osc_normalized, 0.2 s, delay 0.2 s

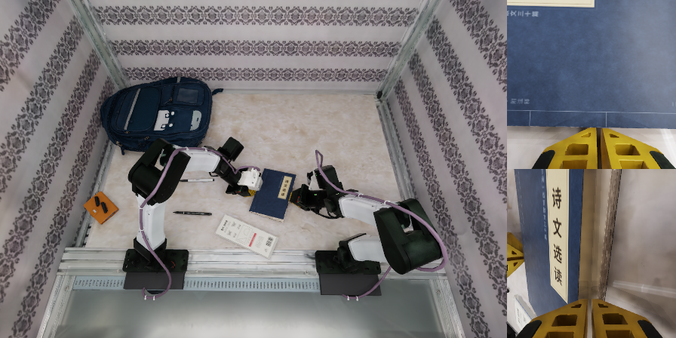R 208 -140 30, 29 61 -74, -17 -72 -67, 0. L 245 2 13, -21 -63 -75, -95 30 1, 0. Camera -193 -9 954, 49 1 -87, 1 -100 0

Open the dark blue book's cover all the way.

[-0.001, -0.003, 0.000, 0.017, -0.005, -0.008, 1.00, 0.000, 0.000, 0.000, 0.000, 0.000, 0.000, 1.00]
